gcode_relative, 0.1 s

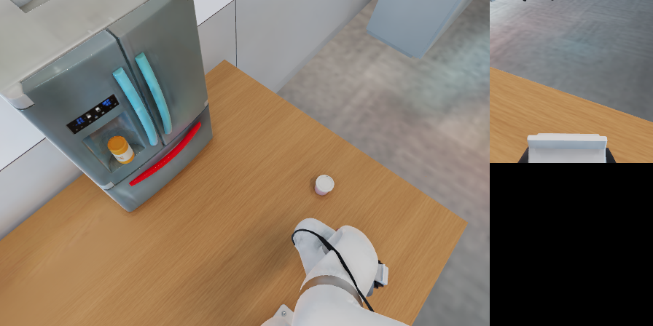R -36 -311 103, -68 -34 -65, -45 89 0, 42. Camera 158 -2 952, 29 -33 -90, -74 -68 1

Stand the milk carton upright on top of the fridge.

G91 G1 X8.3 Y3.5 Z7.3 A-0.2 B0.0 C1.8 S0.0
